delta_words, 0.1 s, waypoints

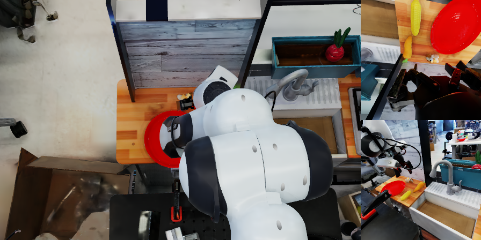R 63 1224 436, -7 95 32, -98 -1 -19, 88. Camera 1340, 0 96 29, 100 0 0

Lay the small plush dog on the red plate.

R left 4 down 6 away 12 tipaway 1 cw 1
